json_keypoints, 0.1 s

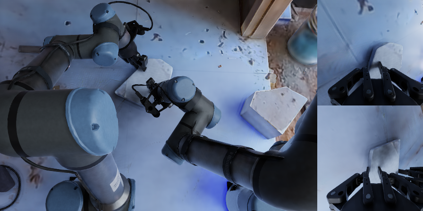R 400 51 41, 26 29 -92, 62 68 39, 31. L 519 115 40, -15 -33 -93, -39 -84 36, 33. Camera 74 16 973, 29 2 -96, 3 -100 -1
{"right": {"points": [369.1, 15.8, 151.7, 384.6, 33.7, 31.4, 416.2, 68.1, 51.3]}, "left": {"points": [537.0, 154.6, 152.3, 508.5, 92.6, 50.1, 529.5, 137.5, 30.9]}}

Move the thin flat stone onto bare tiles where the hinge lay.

{"right": {"points": [371.7, 26.8, 155.6, 388.1, 47.0, 35.9, 417.8, 81.7, 56.2]}, "left": {"points": [528.9, 165.4, 152.8, 502.0, 101.5, 51.3, 521.1, 147.1, 31.5]}}
